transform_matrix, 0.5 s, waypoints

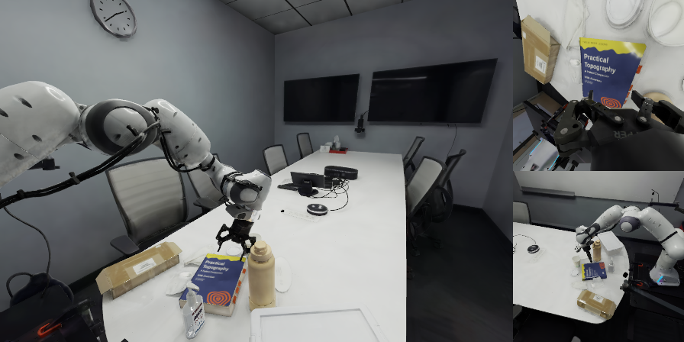R 603 -76 129, -35 26 -90, 41 -82 -40, 88. Camera 99 -537 662, 81 52 -28, 54 -84 -2
matrix: 0.842 0.409 -0.351 0.603 0.507 -0.822 0.258 -0.076 -0.183 -0.396 -0.900 0.129; gripper: 0.088

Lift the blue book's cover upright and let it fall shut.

matrix: 0.893 0.277 -0.355 0.622 0.389 -0.871 0.299 -0.070 -0.226 -0.405 -0.886 0.112
